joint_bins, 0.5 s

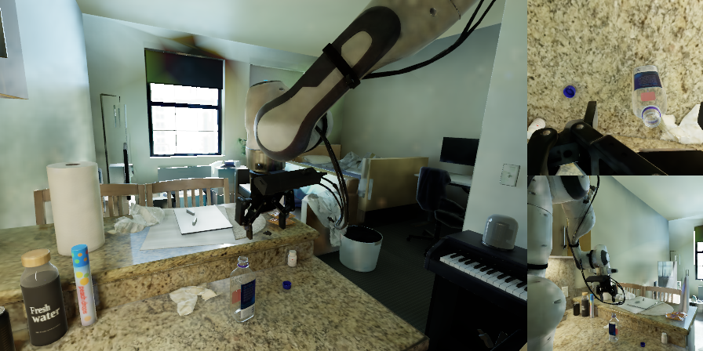R joints -9 1 29 -133 -11 137 29, 495 165 280, 8 -10 -99, -1 100 -10, 89. Camera -15 469 541, 85 -48 -19, -49 -87 3

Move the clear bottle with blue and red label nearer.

128 160 125 152 124 128 124 255
